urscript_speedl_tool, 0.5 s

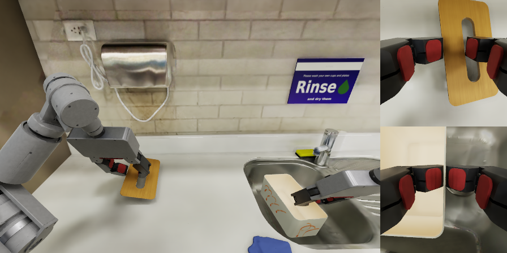R 439 585 510, -19 86 48, 98 14 14, 1. L -251 491 577, 3 89 46, 99 1 -10, 19. Base. Camera 547, 0 44 90, 100 1 0

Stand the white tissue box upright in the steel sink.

speedl(in_tool([-0.017, 0.004, 0.032, -0.02, 0.01, -0.02]), a=5) # right
rq_move(255) # right
speedl(in_tool([0.000, 0.000, 0.000, 0.00, 0.00, 0.00]), a=5) # left
rq_move(230) # left
set_base([0.000, 0.000, 0.000])
